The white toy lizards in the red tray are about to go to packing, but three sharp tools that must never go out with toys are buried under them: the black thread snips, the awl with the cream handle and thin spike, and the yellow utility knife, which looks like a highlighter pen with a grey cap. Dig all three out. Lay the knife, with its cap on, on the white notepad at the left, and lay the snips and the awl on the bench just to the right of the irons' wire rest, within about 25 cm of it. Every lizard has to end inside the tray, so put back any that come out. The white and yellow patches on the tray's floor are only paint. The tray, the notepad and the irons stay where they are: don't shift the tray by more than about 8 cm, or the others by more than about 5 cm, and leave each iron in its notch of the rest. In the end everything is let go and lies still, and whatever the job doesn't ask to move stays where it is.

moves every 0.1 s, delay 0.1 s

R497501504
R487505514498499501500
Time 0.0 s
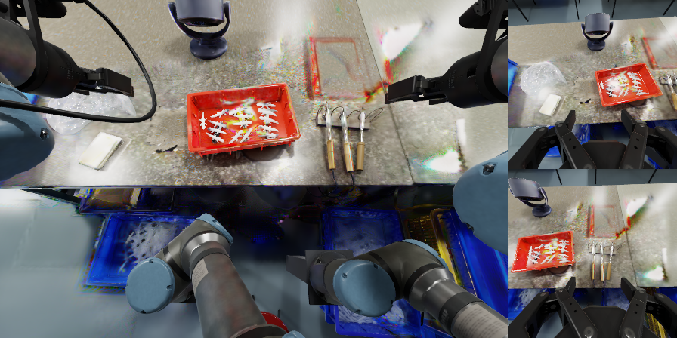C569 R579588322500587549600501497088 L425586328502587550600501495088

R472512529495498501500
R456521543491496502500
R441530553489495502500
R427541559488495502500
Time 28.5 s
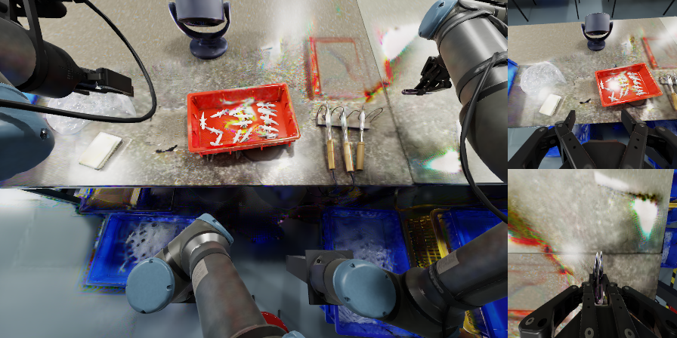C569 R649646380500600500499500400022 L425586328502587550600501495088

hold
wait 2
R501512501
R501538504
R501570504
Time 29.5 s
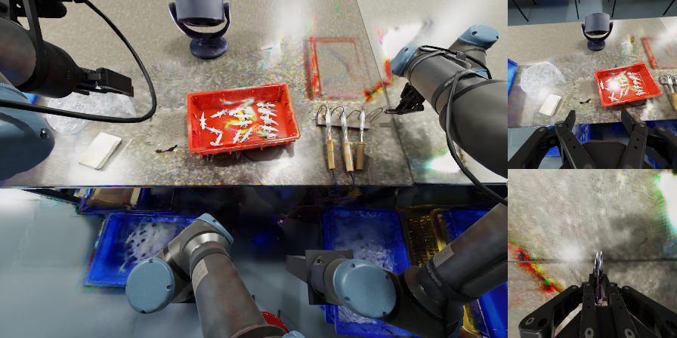C569 R650674381500600500498500400022 L425586328502587550600501495088

R500508499
hold
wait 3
R500506500
R500512500
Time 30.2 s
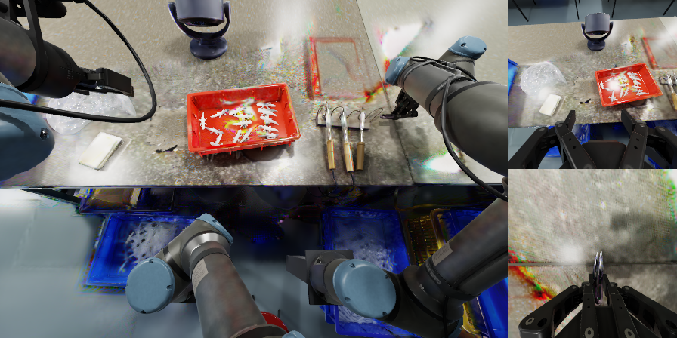C569 R650682380500600500498500400022 L425586328502587550600501495088

R500517500
R499514499
R500510499
R500507499
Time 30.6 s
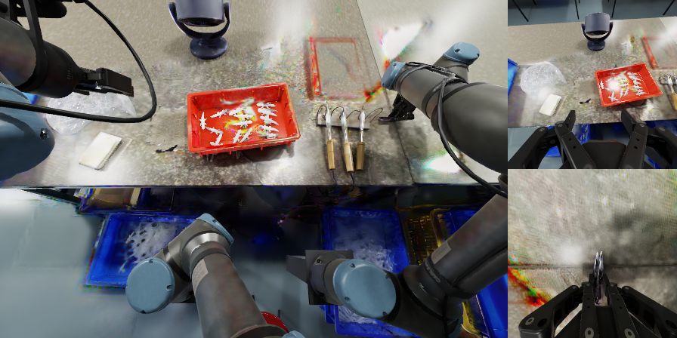C569 R650686380500600500498500400022 L425586328502587550600501495088

R500505500
R500503500
R500501500500500500521
R500500500500500500521
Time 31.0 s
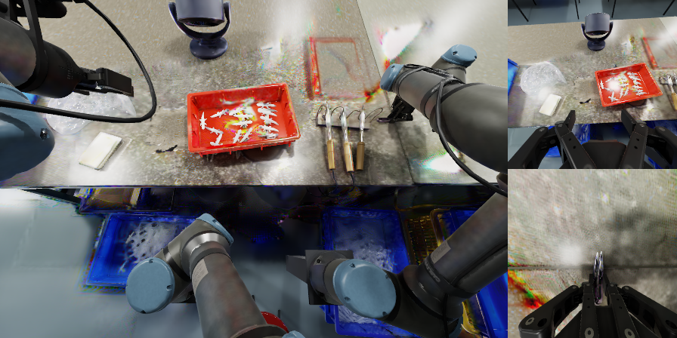C569 R650688380500600500498500400022 L425586328502587550600501495088

R500499500500500500521
R500498500500500500515
R500492500
R500486500
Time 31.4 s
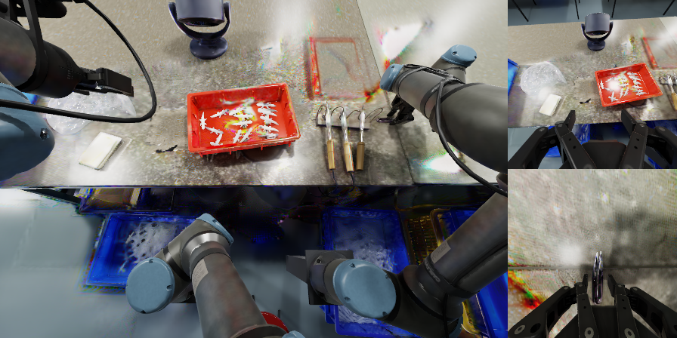C569 R650688380500600499498499400042 L425586328502587550600501495088

R500481501
R500485501
R500485501501500500523
R500484500501500500523
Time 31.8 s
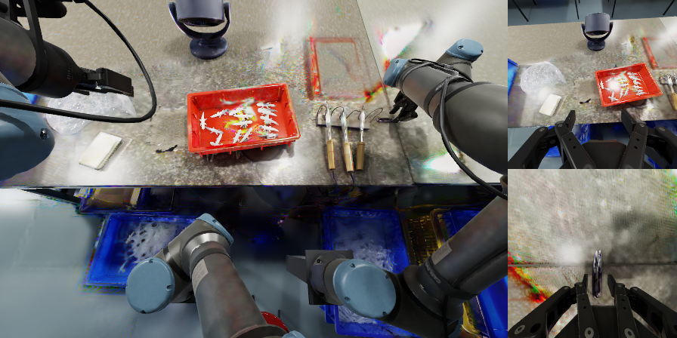C569 R650683380500600499498499400042 L425586328502587550600501495088

R500480501501500500523
R500480501500500500512
R500481501
R500481500
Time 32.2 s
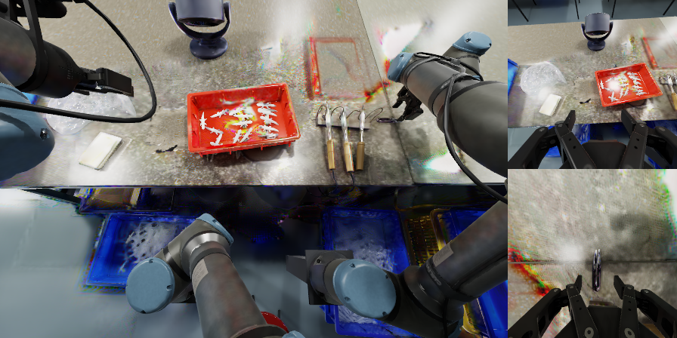C569 R650678380500600500498500400065 L425586328502587550600501495088

R500484500
R500484501501500500523
R500483501501500500523
R500481501501500500522
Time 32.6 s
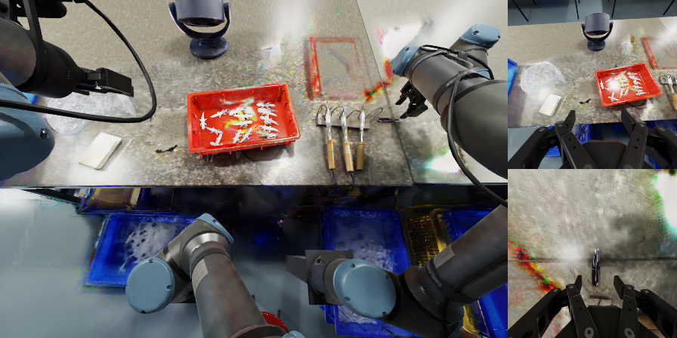C569 R650673380500600499498499400065 L425586328502587550600501495088

R501480500500500500512
R501481500
R501480500
R500484500
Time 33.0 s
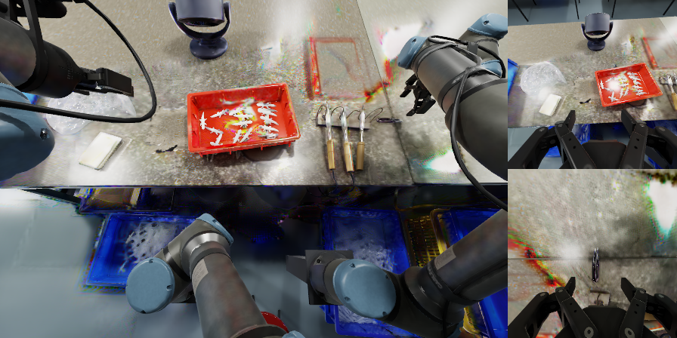C569 R650667380500600499498499400088 L425586328502587550600501495088

R500490501
R500496501
R500497501
R500498500
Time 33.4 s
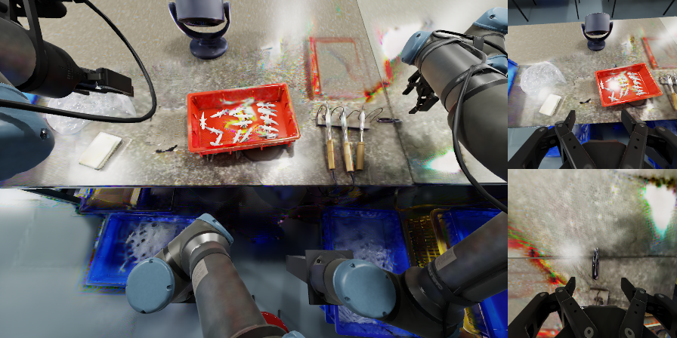C569 R650664380500600499498499400088 L425586328502587550600501495088

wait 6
R495500502
R482501508
R462501517500502500500
R440502525500503500500
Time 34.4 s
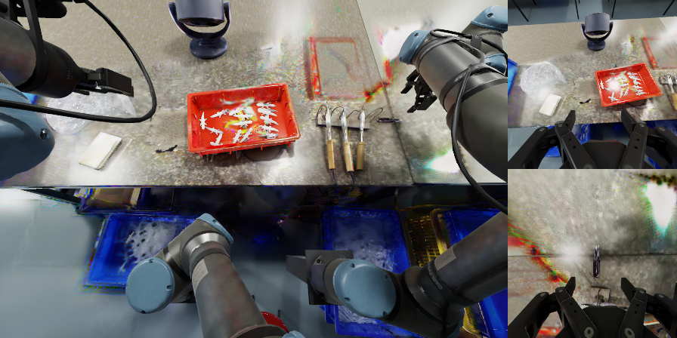C569 R646663381500600500497500400088 L425586328502587550600501495088

R421503530500505500500
R404504531500505500500
R391504528500506500500
R381504522500506500500
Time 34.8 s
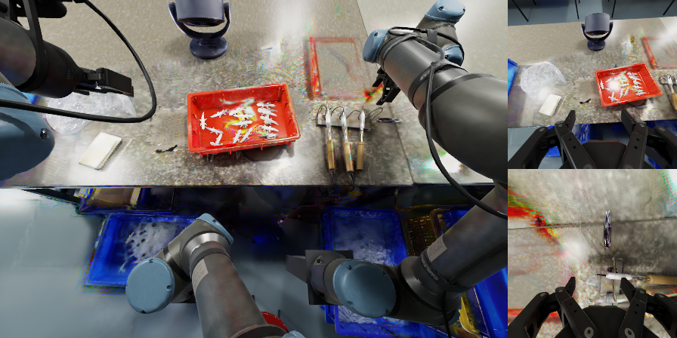C569 R617664392500600500492500400088 L425586328502587550600501495088

R374504515500507500500
R372504507500507500500
R372504499500507500500
R376504491500506500500
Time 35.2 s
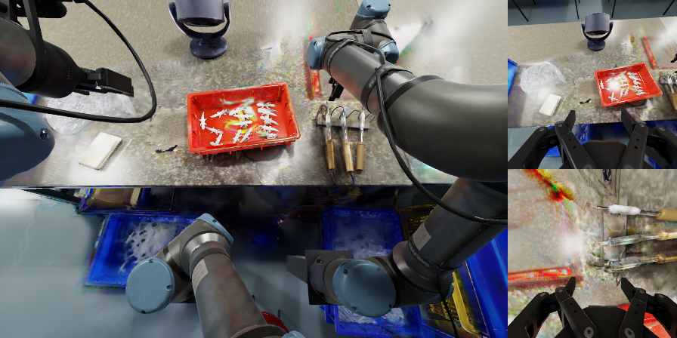C569 R572666397500600500483500401088 L425586328502587550600501495088

R384504484500506500500
R397504478500506500500
R410503476500505500500
R426503477500504500500
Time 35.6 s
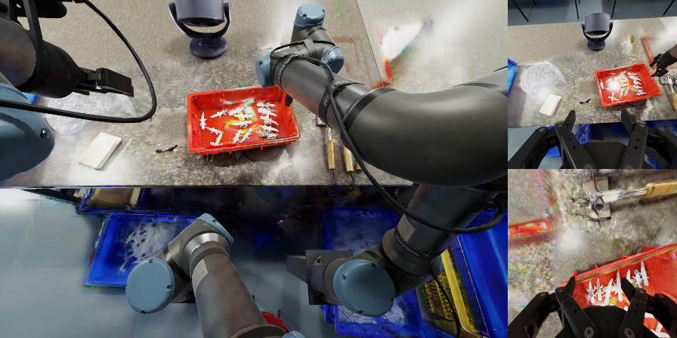C569 R532667391500600500476500403088 L425586328502587550600501495088

R445502481
R467502487500502500500
R486500494
R496500499
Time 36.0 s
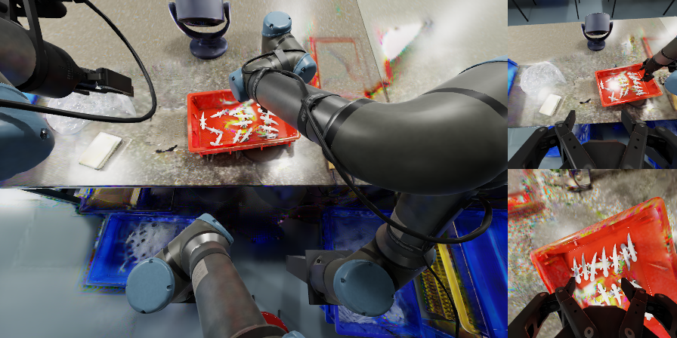C569 R513668385500600500473500404088 L425586328502587550600501495088

hold
hold
hold
R500505502500501500485
R501511503500503500485
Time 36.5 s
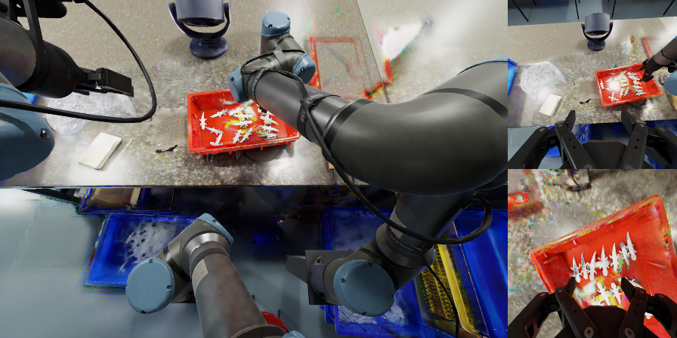C569 R513668385500600500472500404088 L425586328502587550600501495088

R502515505500504500470
R504516504500504500482
R504516505499503500469
R504516504499503500482
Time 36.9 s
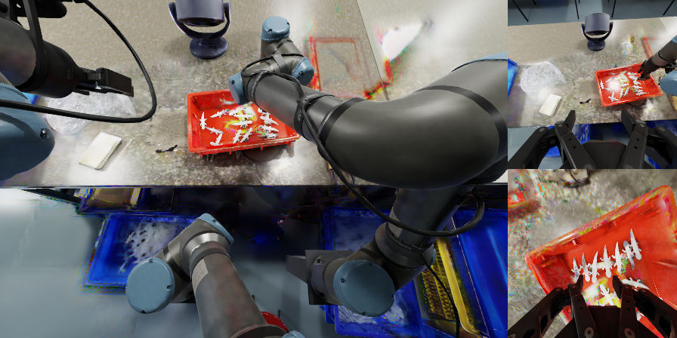C569 R513672387500600500468500405059 L425586328502587550600501495088

R504516505499504500469
R503516505500504500482
R503517503500503499484
R502517500
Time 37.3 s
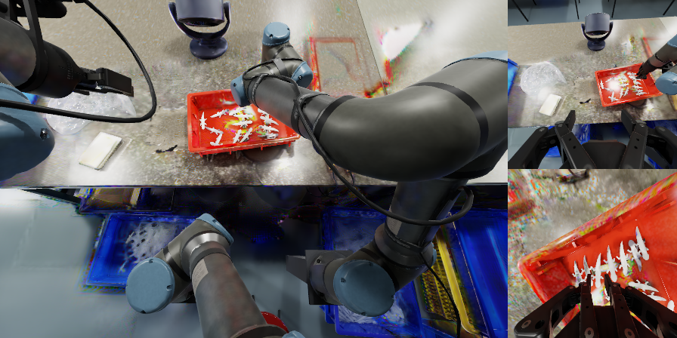C569 R514677389500600500464500407028 L425586328502587550600501495088

R502516499
R500514499
R500511499
R500509499
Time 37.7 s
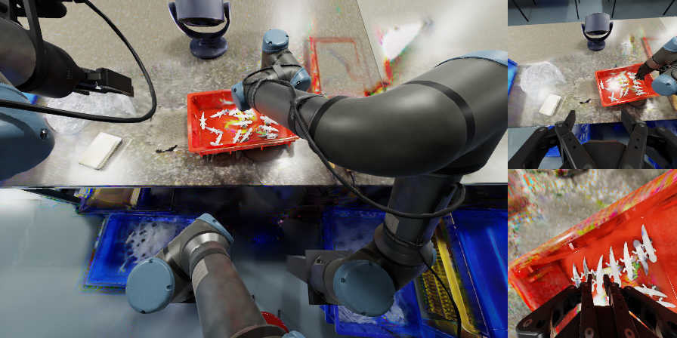C569 R515681389500600500464500407026 L425586328502587550600501495088

R500506499
R500504499
R500503499500500500474
R500503499500500500474
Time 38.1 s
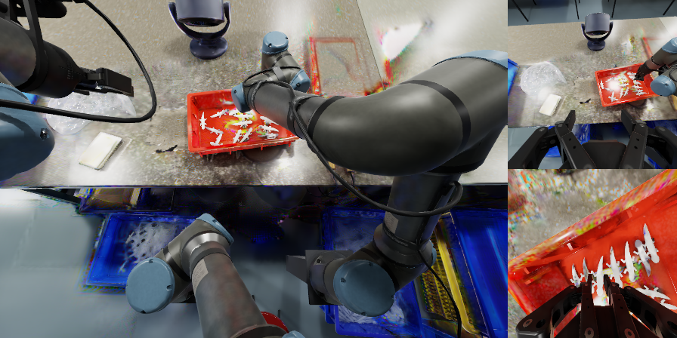C569 R515683389500600500464500407026 L425586328502587550600501495088

R500502500500500500474
R500501500499500500488
R500495500499500500495
R500488500500500500495
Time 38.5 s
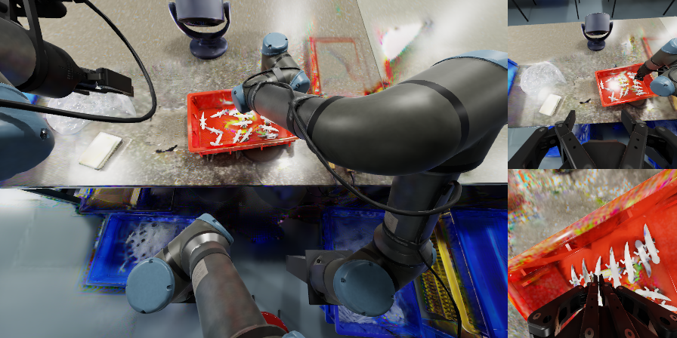C569 R515683388501600500464500407005 L425586328502587550600501495088

R501483500501500500495
R501480501
R500480501
R499484501
